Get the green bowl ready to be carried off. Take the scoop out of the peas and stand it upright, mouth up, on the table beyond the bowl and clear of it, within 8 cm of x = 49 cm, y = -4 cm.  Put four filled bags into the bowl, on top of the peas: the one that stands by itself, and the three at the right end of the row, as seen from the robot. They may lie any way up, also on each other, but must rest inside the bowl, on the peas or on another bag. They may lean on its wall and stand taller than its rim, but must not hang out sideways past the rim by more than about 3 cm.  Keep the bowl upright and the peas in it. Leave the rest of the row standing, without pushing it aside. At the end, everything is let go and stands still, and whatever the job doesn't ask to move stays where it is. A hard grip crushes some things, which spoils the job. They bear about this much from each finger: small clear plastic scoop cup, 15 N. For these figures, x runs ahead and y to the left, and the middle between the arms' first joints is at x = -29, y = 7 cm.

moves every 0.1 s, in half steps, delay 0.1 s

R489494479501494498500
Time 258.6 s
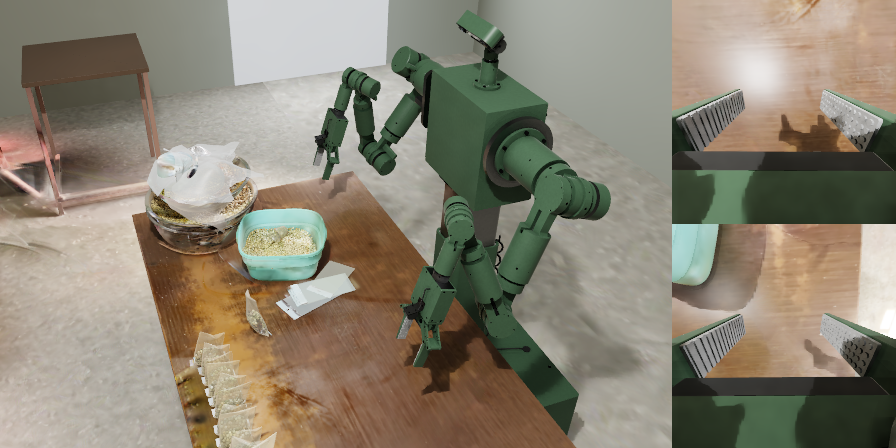C534 R486792759473596490467500594088e529778780 L543790547473596490467501594087e597774561

R480488456503486497500
R464480429504478495491
R453474408505472493491e425450477
R452476404507470494488e424444487
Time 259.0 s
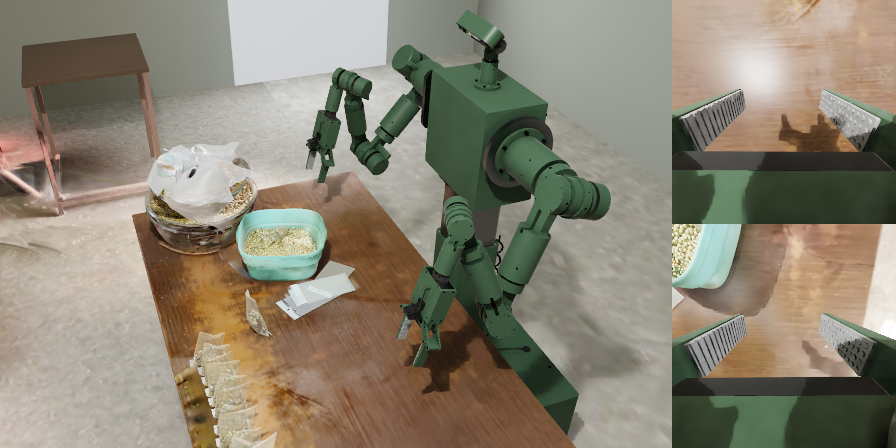C534 R481789746478597489454500589082e521774774 L543790547473596490467501594086e597774561

R452480410507472494500
R453488408505474493495
R453496406507474494495e447442483
R455504407506474496492e448440490
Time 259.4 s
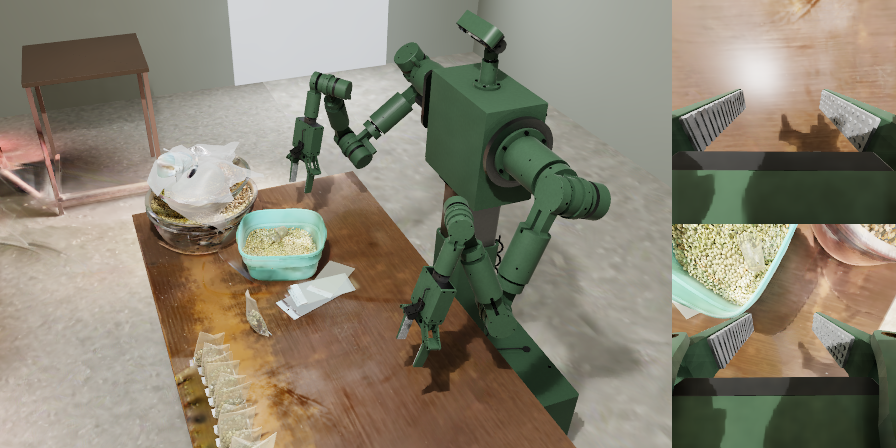C534 R471786728484598489438499579073e509764769 L543790547473596490467501594086e597774561

R454514417507478494500
R454520415507478494494
R455522413504478495500
R464518429504482495500e471440474
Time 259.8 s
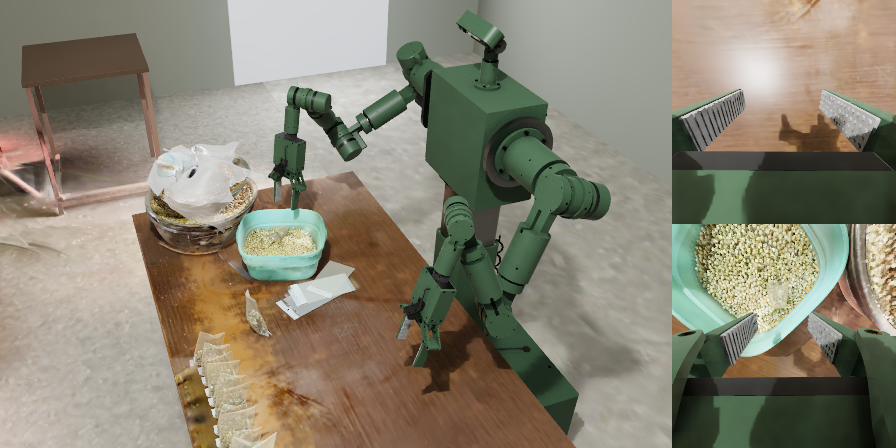C534 R460790705491599490423499563062e499750762 L543790547473596490467501594086e597774561

R473514445504486495500e460424498
R483506477503494499500
R493500502
hold
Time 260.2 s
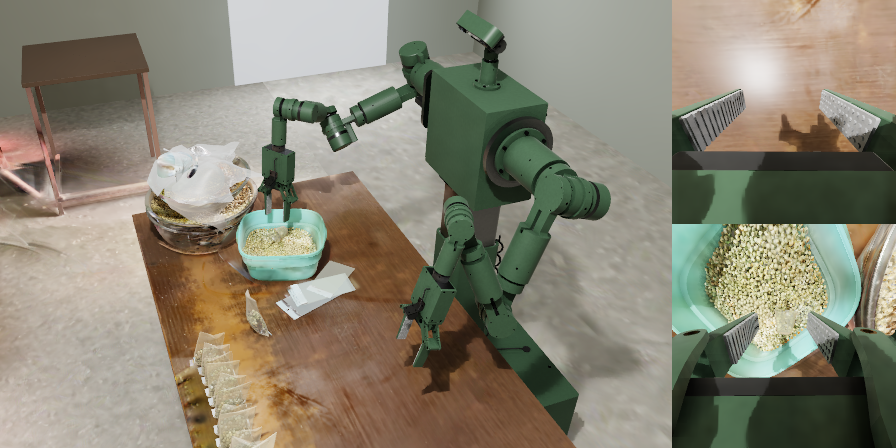C534 R455792695494599491418500557061e494740760 L543790547473596490467501594086e597774561

hold
R496522499500502500500
R493546495500504500500
R491572495500506500495
R489588494500508500495
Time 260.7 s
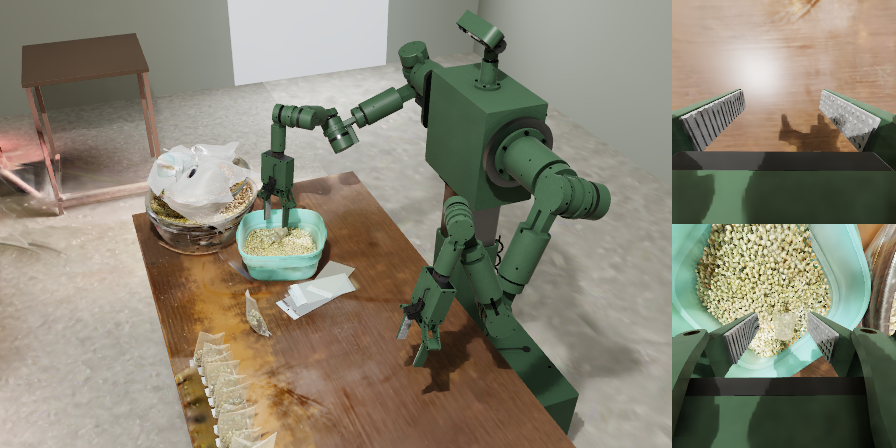C534 R454799694494599491419500559060e495742760 L543790547473596490467501594086e597774561

R494564498503506499495
R500534500503502499495e497498508
R500516500500500500495e493492512
R499502504500500500495
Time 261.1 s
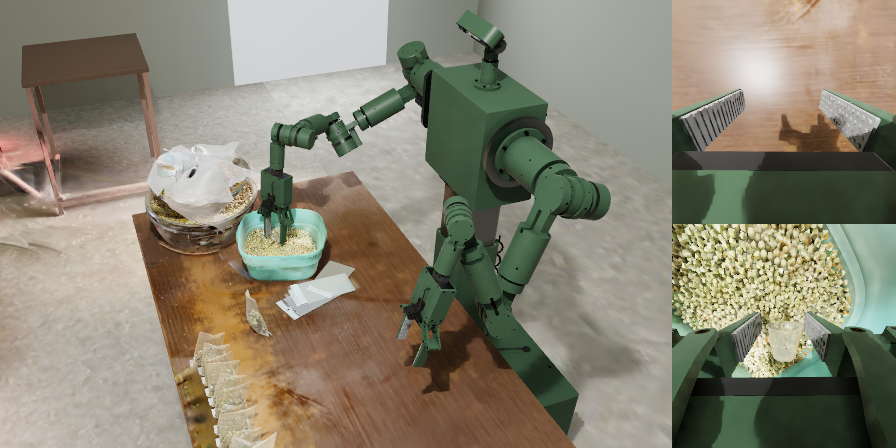C534 R453811693494599492421500561054e497745761 L543790547473596490467501594086e597774561

R500500500500500500495
R498502499500500500495
R500502500500500500495
R500500500500500500495
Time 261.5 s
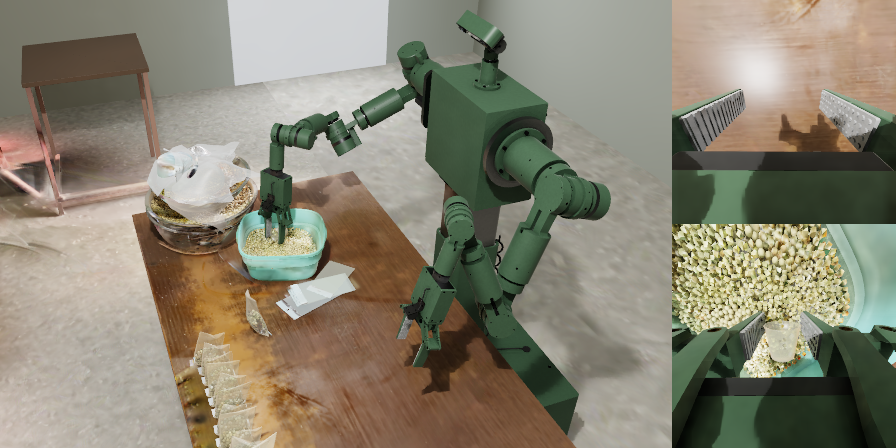C534 R453811694494599492421500561045e497745762 L543790547473596490467501594086e597774561

R500502500500500500495e493490508
Re493490508
R497500501500500500509
hold
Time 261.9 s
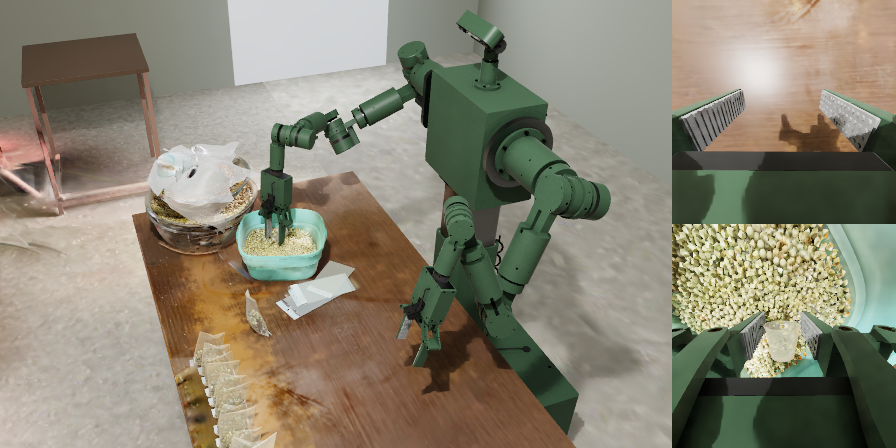C534 R453811693494599492421500561044e496744762 L543790547473596490467501594086e597774561

hold
hold
R500478500
R500454500
R488446474486506514500
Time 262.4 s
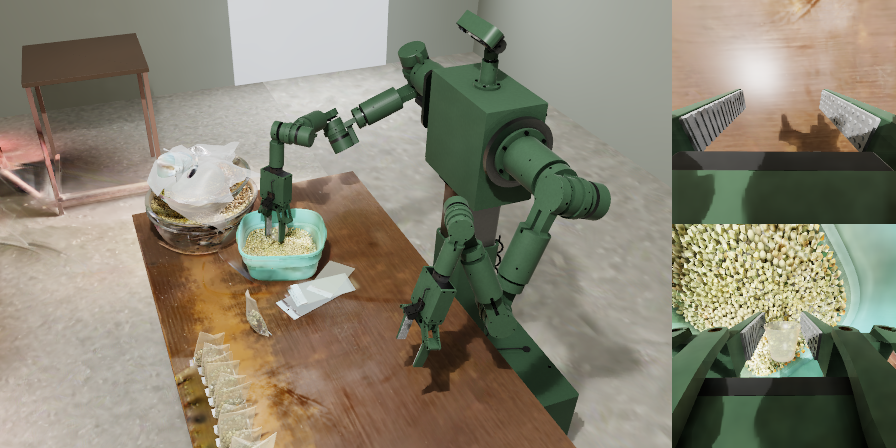C534 R453808694494599492421500561044e495743763 L543790547473596490467501594086e597774561

R478444449475512527500
R476450442469514531500
R475454435464516534500
R474456433464518536500
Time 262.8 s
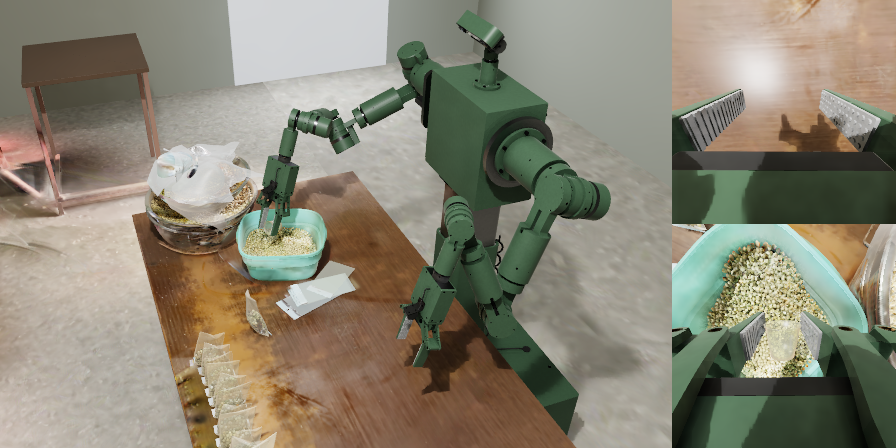C534 R449797684476594477426497567044e496746767 L543790547473596490467501594086e597774561

R474456433465516538500
R472462437466514534500
R468464435466514534500e549558499
R460476441470510536500e550554497
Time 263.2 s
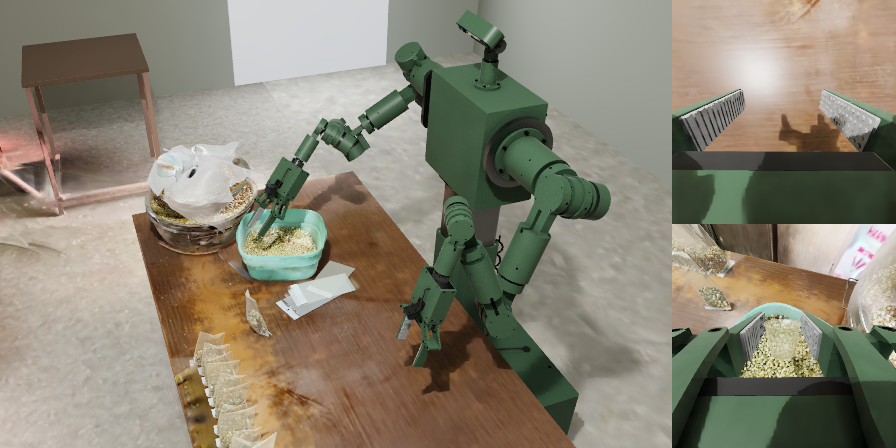C534 R440785668444570456438499578044e504758771 L543790547473596490467501594086e597774561

R453488442472506535500
R444498450476504532500
R436506453476500530500
R452528469486500520500
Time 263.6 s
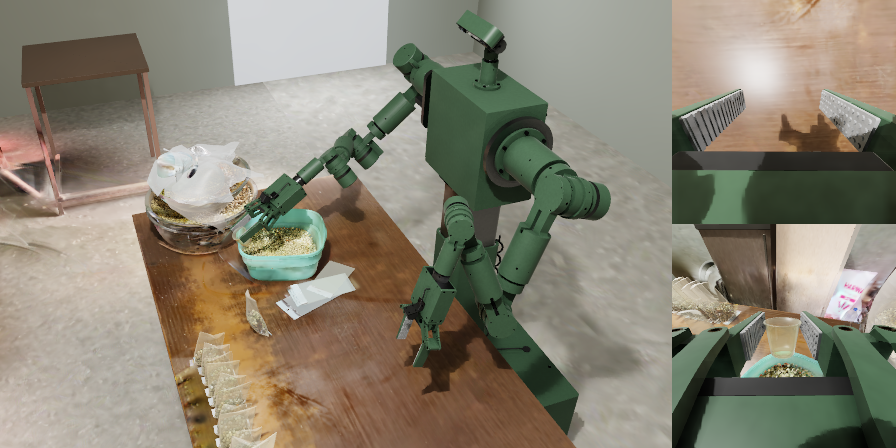C534 R428781654426541446441500581044e513766771 L543790547473596490467501594086e597774561

R472546483493502512500
R486546491495500507500
R496546499
R497524501
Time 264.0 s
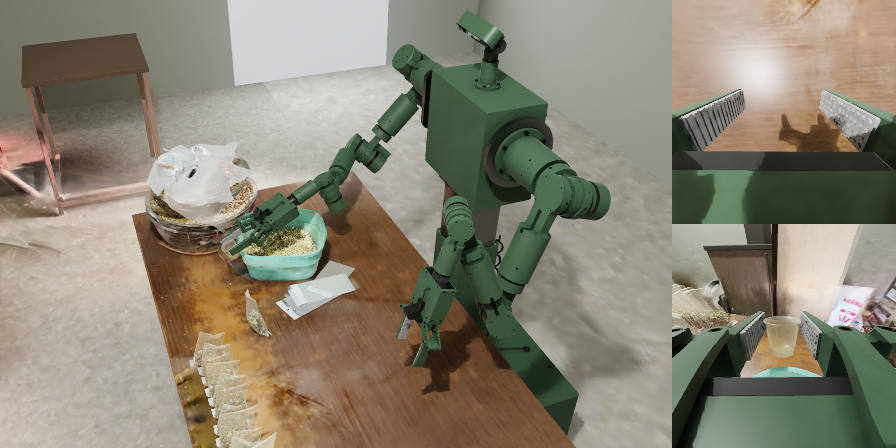C534 R423788650423531444441500581044e518770770 L543790547473596490467501594086e597774561

R500506500
hold
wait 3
R505500504509500488500
R508502507517500476500
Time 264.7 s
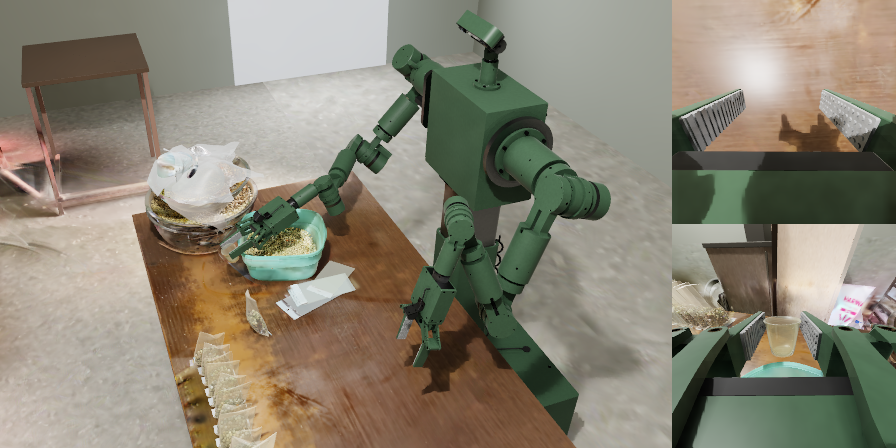C534 R423791651424533444441500581044e517769769 L543790547473596490467501594086e597774561

R511496504521500472500
R513494505524500468500
R512490502522498470500
R511492504522498468500
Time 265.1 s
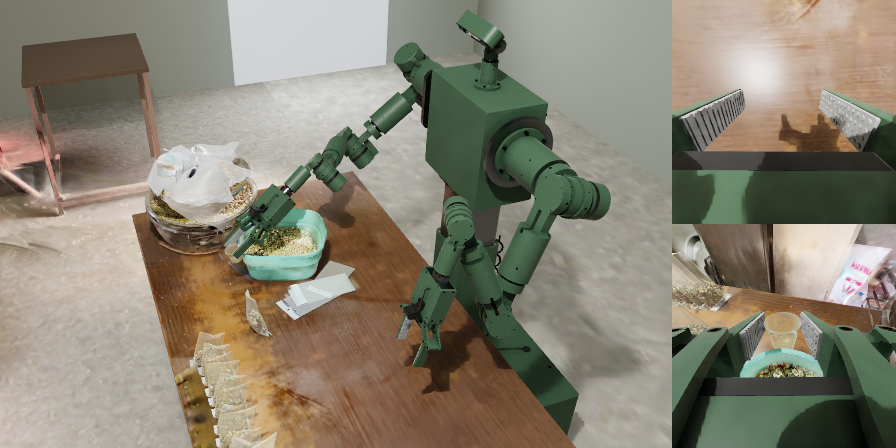C534 R426793653435559453441500581045e508760763 L543790547473596490467501594086e597774561

R508492503517500476500
R503488499511500487500e493474461
R491500497505500493500e505490470
R479504488
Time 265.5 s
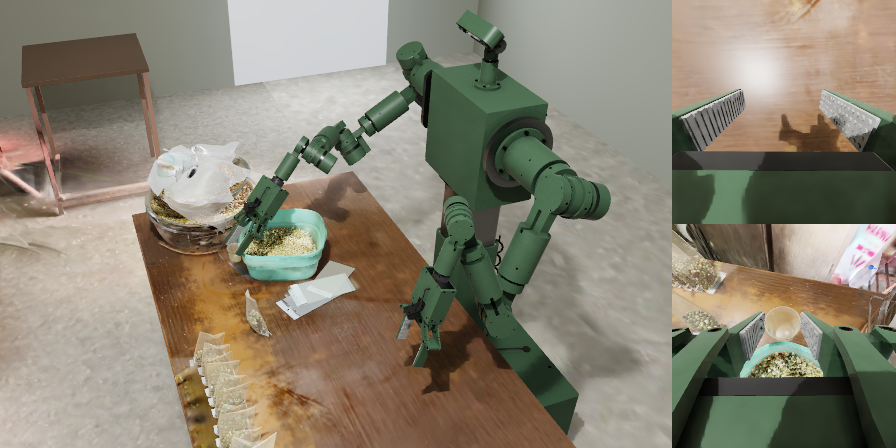C534 R427792654446574461441500581045e502750754 L543790547473596490467501594086e597774561

R457514484
R438522477
R438540477
R445558482e516480444
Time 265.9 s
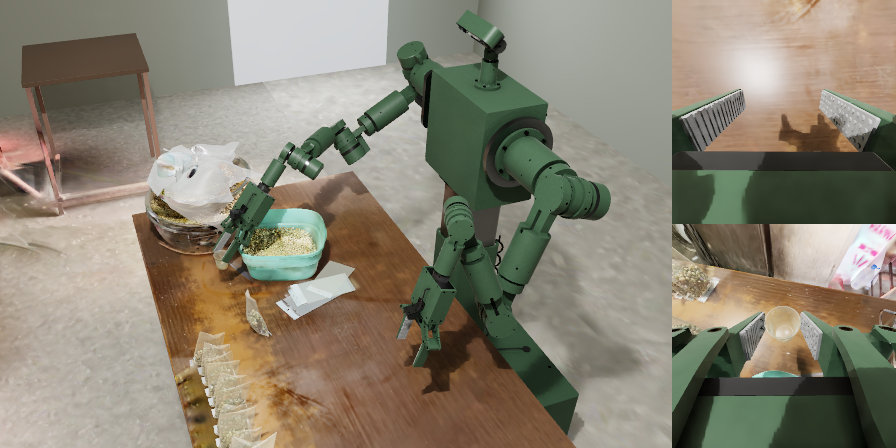C534 R416797650446574460441501581045e503746747 L543790547473596490467501594086e597774561

R450566486e523476436
R457568482
R472552490
R485536494
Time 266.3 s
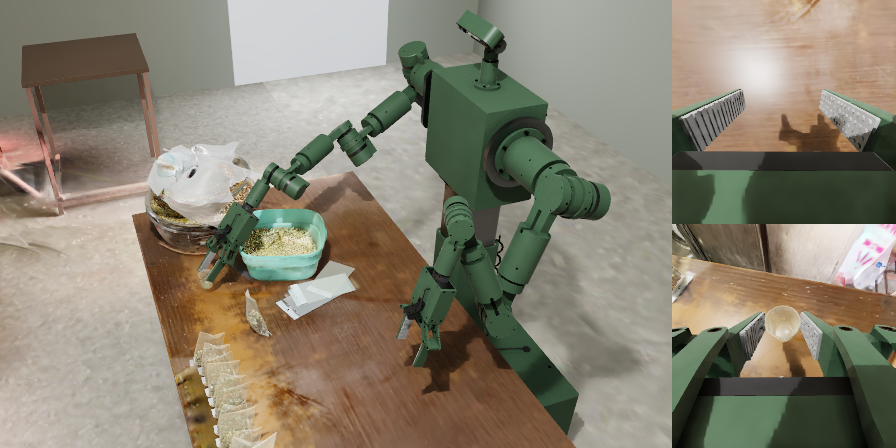C534 R406810646446574460441501581045e508740734 L543790547473596490467501594086e597774561

R494526498
R500520500
R499508496
R499502496
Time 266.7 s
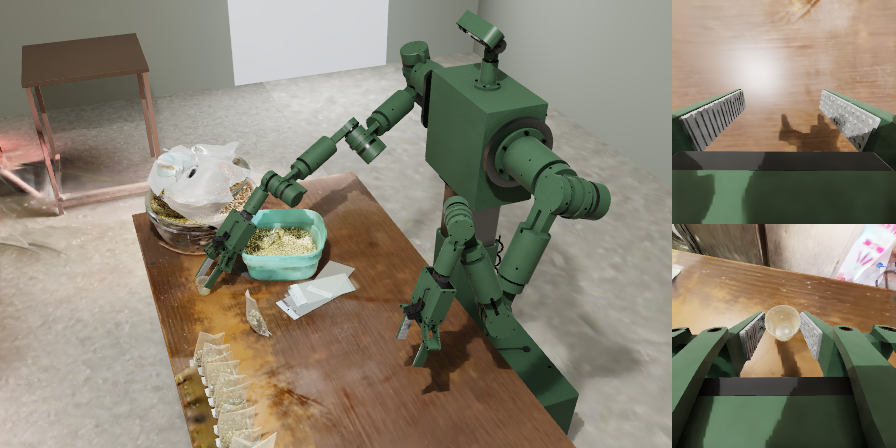C534 R404815646445573460441500581044e512734724 L543790547473596490467501594086e597774561

hold
hold
hold
hold
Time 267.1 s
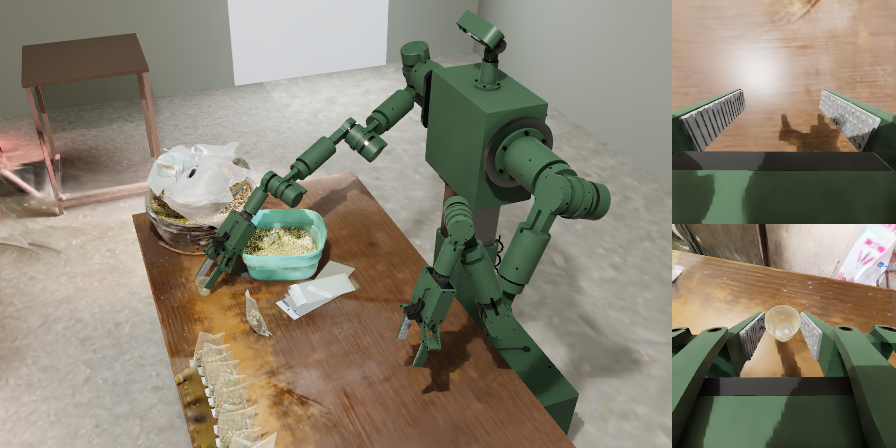C534 R404815645445573460441500581044e511734725 L543790547473596490467501594086e597774561

R500500500500500500514
R500500500500500500511
R500498500500500500515
R500496500500500500508
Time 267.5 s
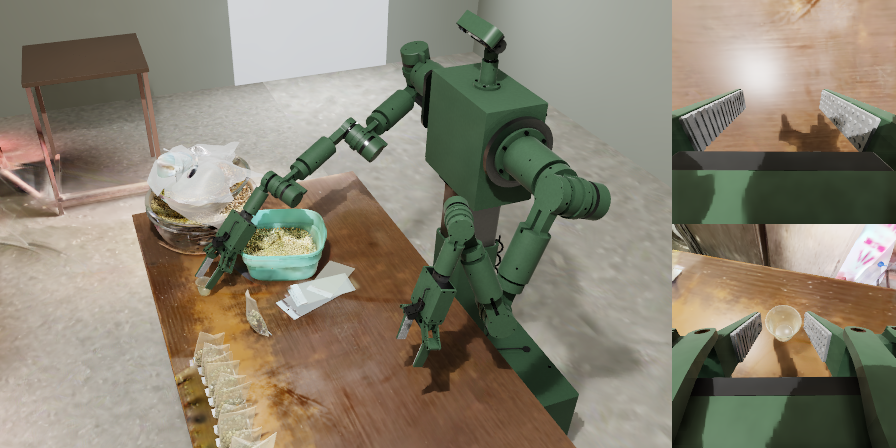C534 R404815645445574460441500581055e511735726 L543790547473596490467501594086e597774561

R507482505500500500506
R515468512
R528448517 L477496511497502509500
R536436528 L453492523496506518500
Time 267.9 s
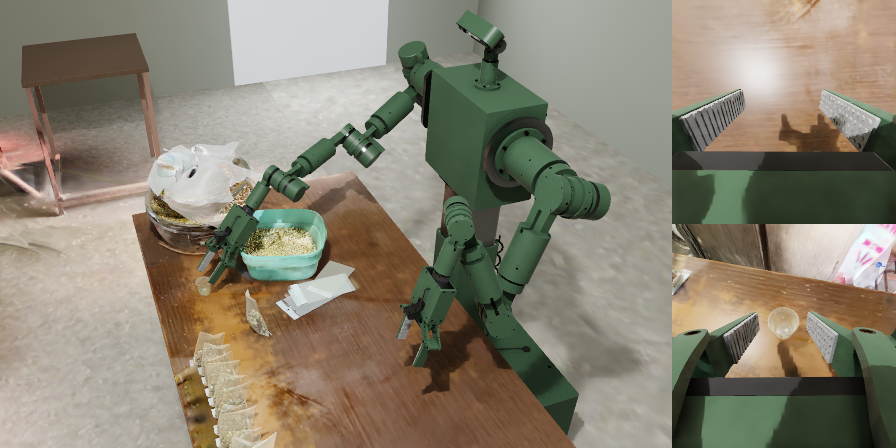C534 R407809647446574460441500581060e510744733 L541790548471595489468501595086e597774562

R546426536 L426488539493508530500
R555424541500502500500 L405484550490510539500
R565420549497504501500 L403486554491514537500
R572426558498504499500 L403486554493514536500
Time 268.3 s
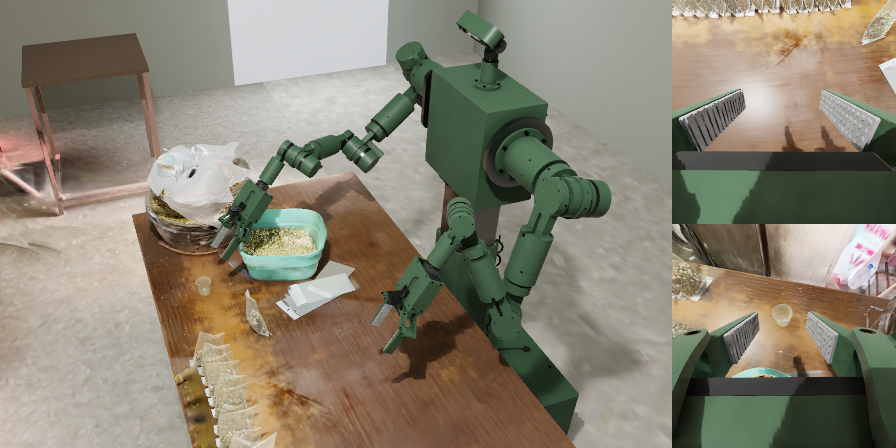C534 R418793656445574461442500582060e510755745 L523786557448584487474499597086e603778565

R573442574501504498500 L403488554494520534493
R568458587501506496500e501528556 L403490554495526530493e537516516
R565482603503506492500e499526566 L403492554499534525487e519504501
R560496616505506493500 L400492557503540520492
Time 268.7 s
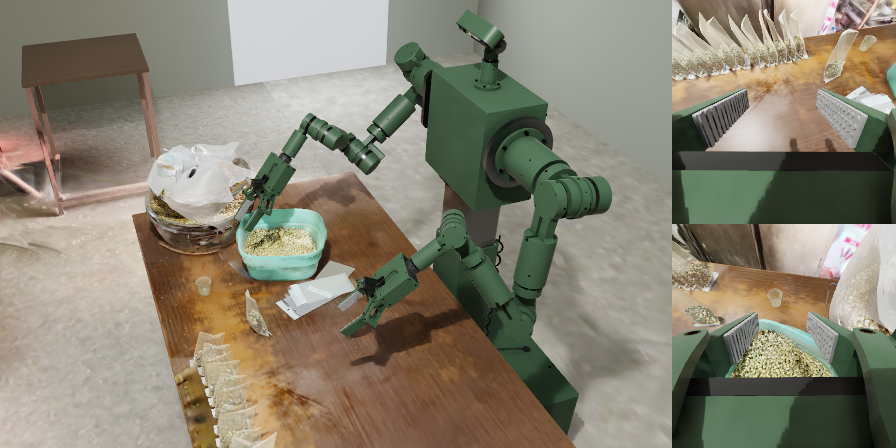C534 R434782674446576464446501584060e512762755 L500782569426567496493498600078e611782566

R561502618505506491500 L397492554503546516485
R561504618505506491500 L397492554503552514489
R559504618505506491500 L399490550504554512481
R562504621506508489500e509514569 L396492551505554510490
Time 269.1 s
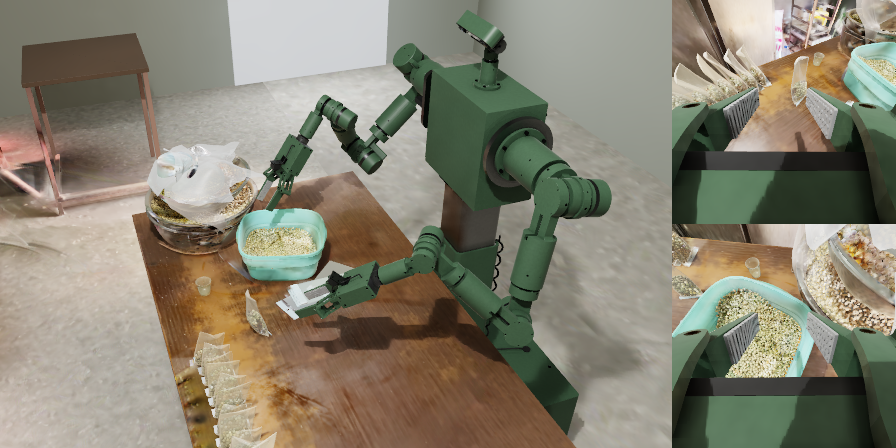C534 R447783701449581470451501587060e515769768 L477781583423556529532496595057e605776557

R561502618505508491500e506510570 L409512544504538508489
R555500616505506493500 L427528535502522505500
R543502582504504495500 L450536531501510503500
R524502549503502497500 L466536522
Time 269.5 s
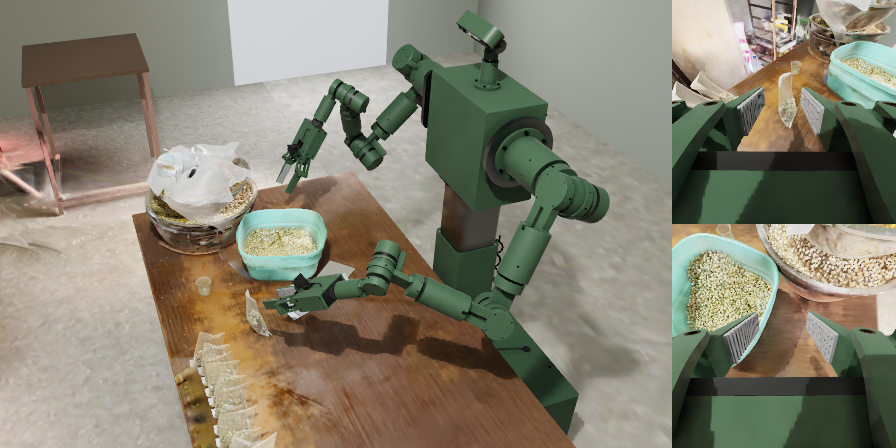C534 R459783725453585476456501590060e518772780 L459785593430552549555497583045e592766551

R514500524 L484524513
R504500506 L497504503
hold
hold
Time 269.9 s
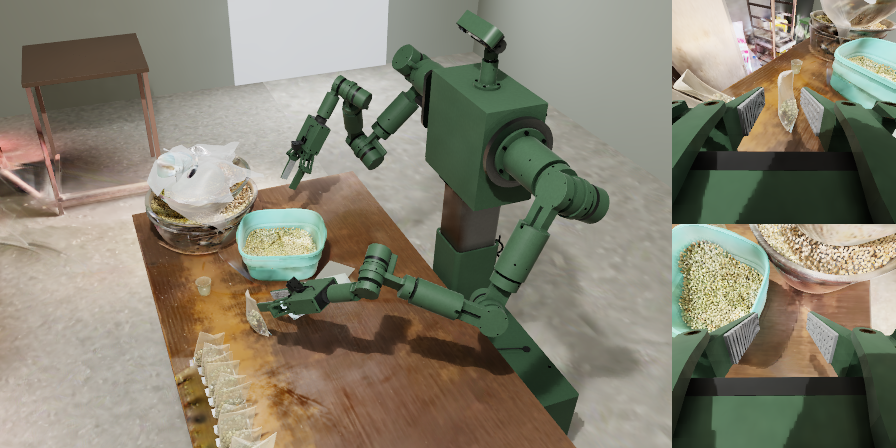C534 R462783730454586477456500590060e519772783 L456789595430552549555497583045e590766554

hold
L476518513500498500500
L454534526500496500500
L457530529500498500478
L463524527500500500478
L480512514500500500463
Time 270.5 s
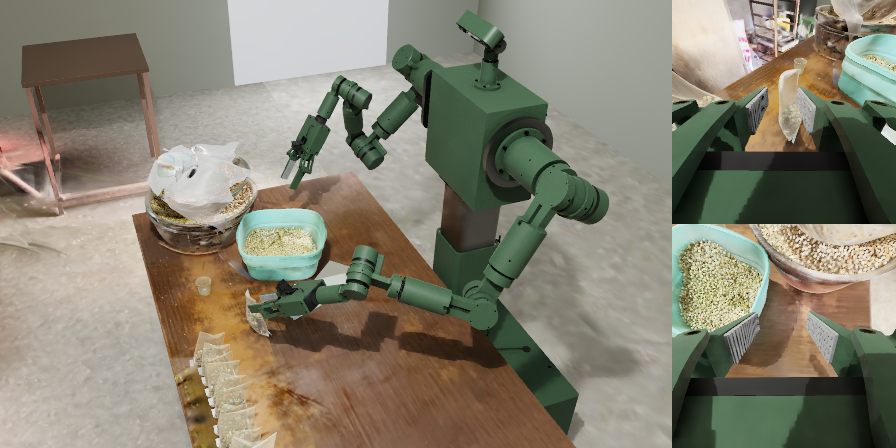C534 R462783730454586477456500590060e519772783 L448795599429552547554497584028e585764559

L497502503500500500480
L498500499500500500491
L497500501500500500495
L499500502500500500495
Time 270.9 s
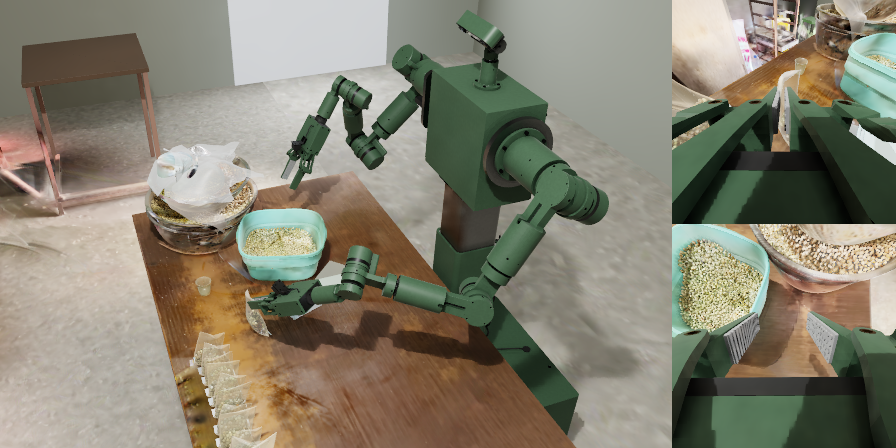C534 R462783730454586477456500590060e519772783 L446796601429552548554497584005e583763560

L500500500500500500495
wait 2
L500476500
L500452500
L499422502
L501400504
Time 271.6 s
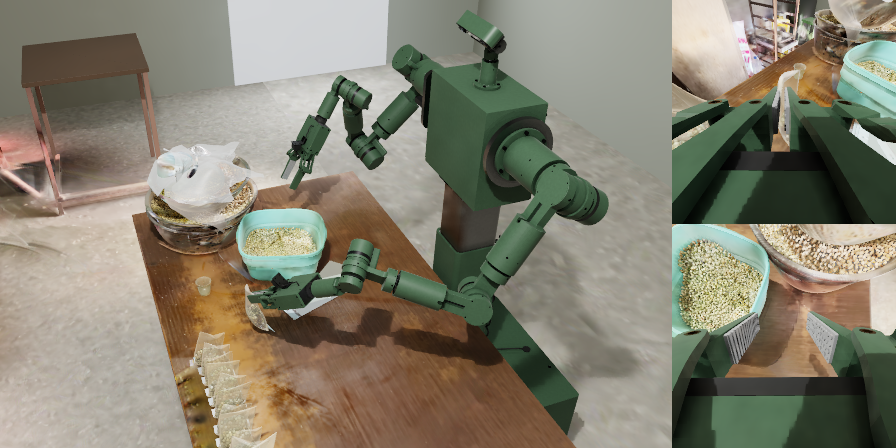C534 R462783730454586477456500590060e519772783 L446789601429552548554496584005e581762560

L500404528498502499495
L505416551496504499495
L510432583494508498495
L512446607492510497495
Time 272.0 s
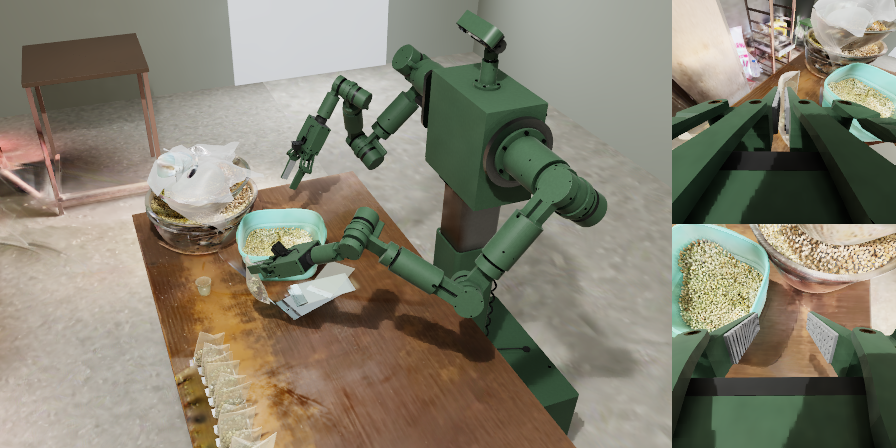C534 R462783730454586477456500590060e519772783 L448770609431554548556497583005e575756561

L512456617493510495495
L508462622493510495495
L501472626495510496495
L495480624494508498495
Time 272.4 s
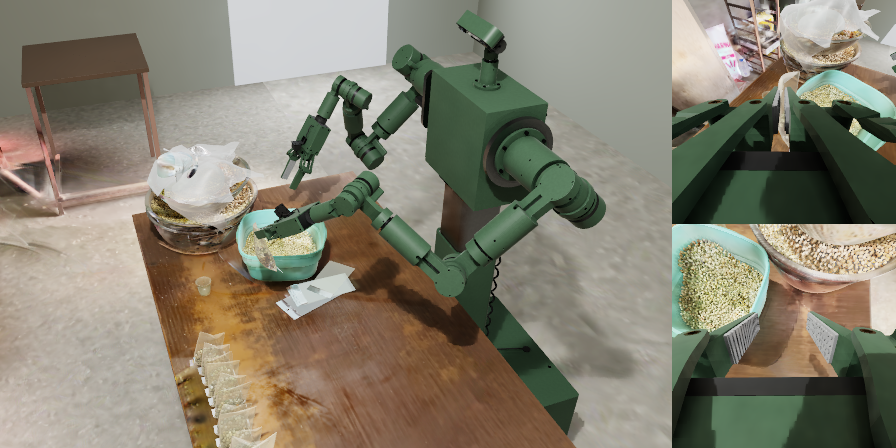C534 R462783730454586477456500590060e519772783 L450762635437559550562499579005e566749572

L487492623494508498495
L479498627497506497495
L478508618499504497496
L478518611498504499496
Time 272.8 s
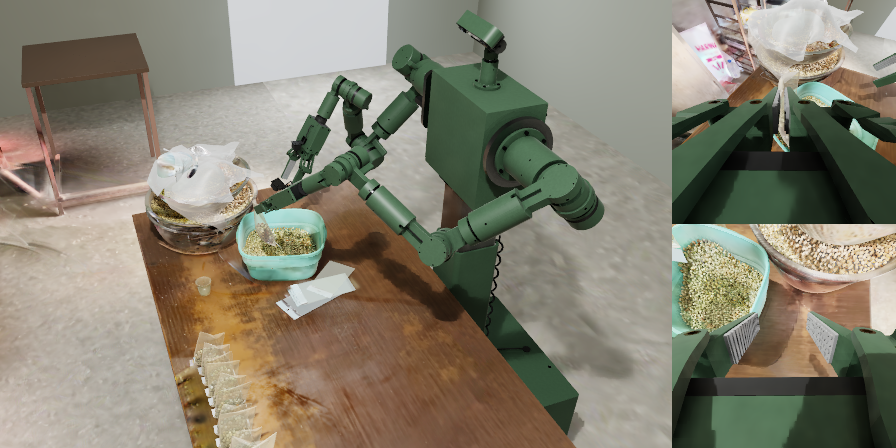C534 R462783730454586477456500590060e519772783 L446761662440562551565500576004e559740588

L479548586
L482570566
L486578544
L488574532e498486518
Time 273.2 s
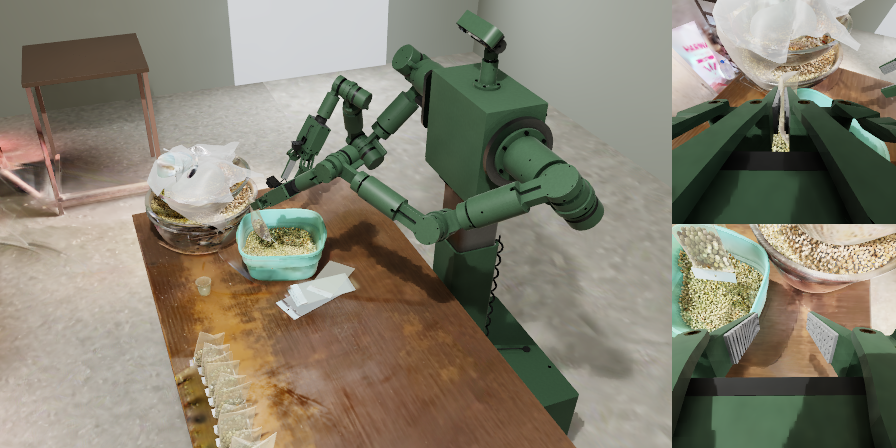C534 R462783730454586477456500590060e519772783 L441770678441562551566501575004e558736600

L492554516e494482504
L491530501
L496514501500500500518
L499502502500502500518
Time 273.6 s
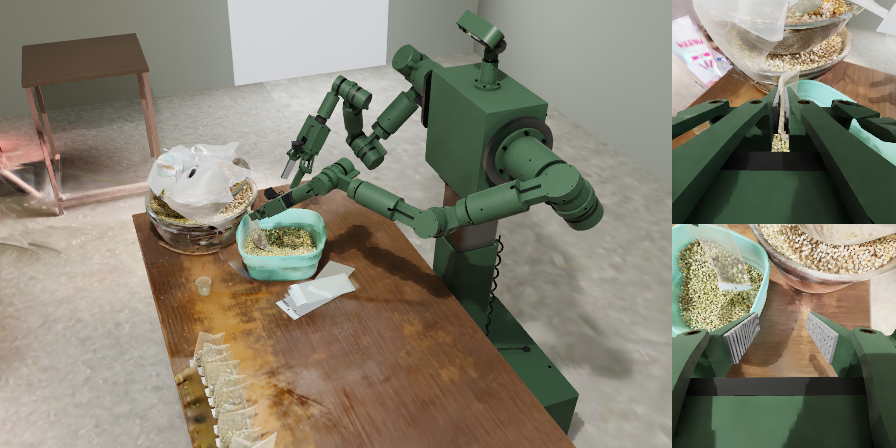C534 R462783730454586477456500590060e519772783 L439782683441562552566501575005e557733603

L500502500498500499515
hold
hold
hold
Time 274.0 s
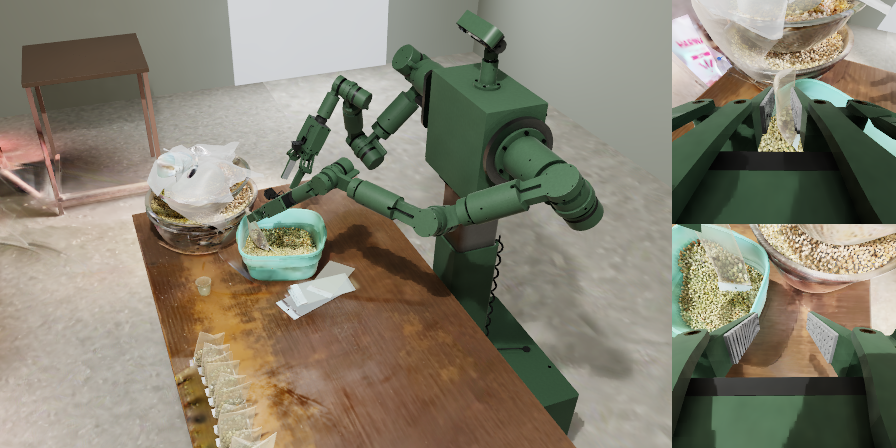C534 R462783730454586477456500590060e519772783 L439783683441563551566501575020e557733603

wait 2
L510484491
L519468483
L526456465502496501506
L531446450504492501506
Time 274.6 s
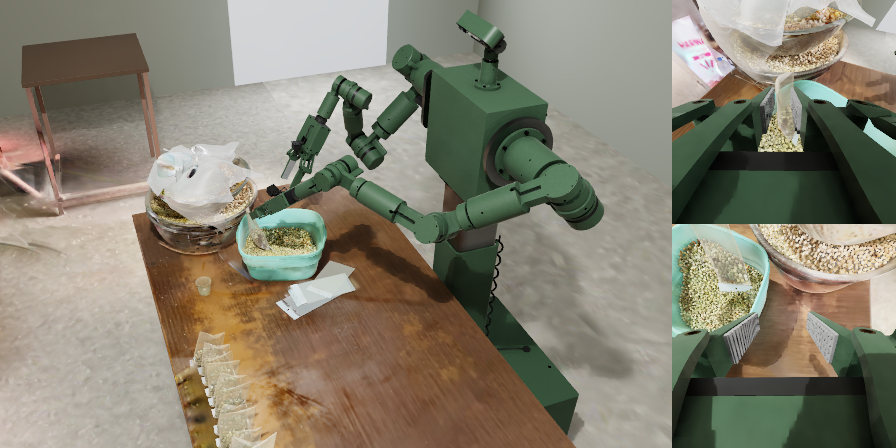C534 R462783730454586477456500590060e519772783 L442777680441563551566501575021e558737599

L521468420506476500506
L506492396511460500500
L501504386513452498500
L500510379513448498500
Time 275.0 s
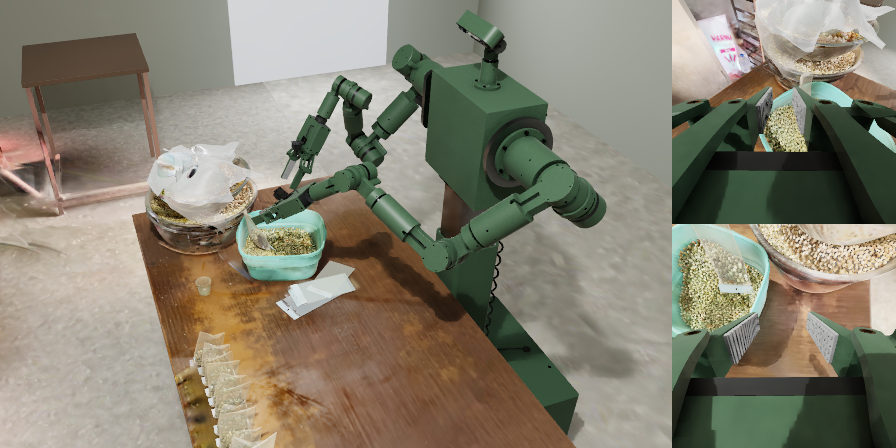C534 R462783730454586477456500590060e519772783 L445771664432560543551497586025e563748589

L500512377513448500500
L500512379515448499500
L499512380515448499500e534538523
L499512380513448498500e526528527
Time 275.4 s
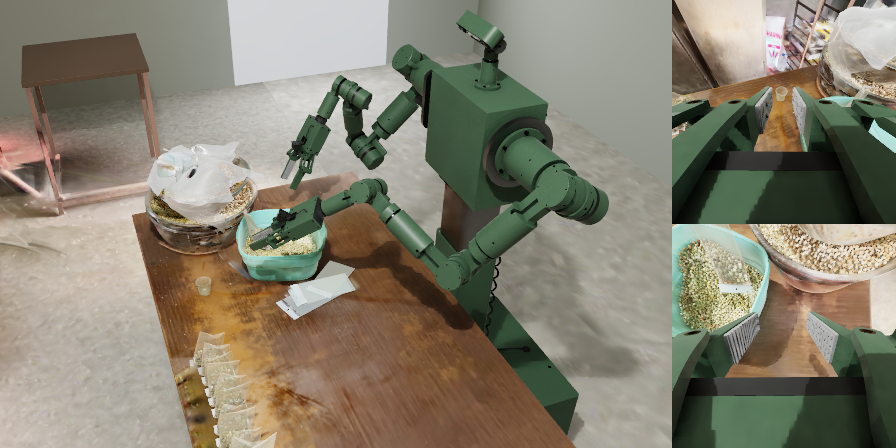C534 R462783730454586477456500590060e519772783 L445773633419557515508485599025e572761588

L501512381515448499500
L499508380515448501500
L500510377513446498500
L499510380513448498500
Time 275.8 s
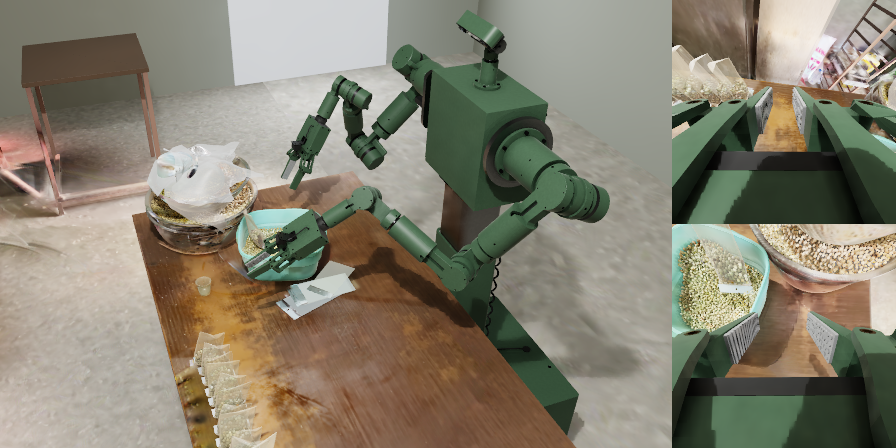C534 R462783730454586477456500590060e519772783 L445775605419557487467475591025e575764593

L496508383513450500500
L496510388513452500500
L484528415509468499500
L469542444504484499500e480478473
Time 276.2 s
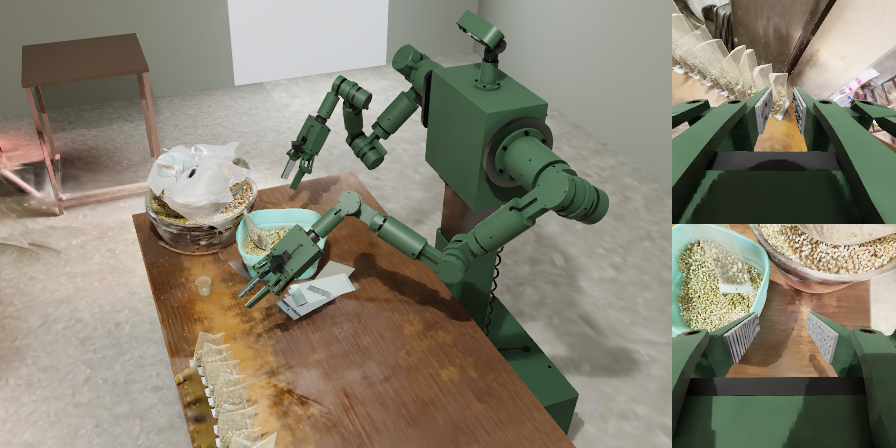C534 R462783730454586477456500590060e519772783 L444779581428560465437467570025e572759594

L471546462502490501500e483482470
L474538478
L486520491
L497502497
